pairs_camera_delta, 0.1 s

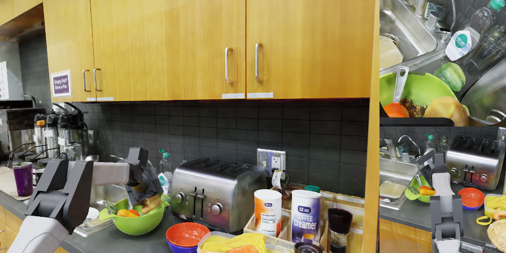R -142 268 940, 6 40 91, 91 -40 12, 63. Camera 477, -3 -99 -11

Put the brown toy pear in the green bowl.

position x=-1 y=+33 z=-2 rotation rx=-2.8 ry=+0.0 rz=+0.8 grip=-41
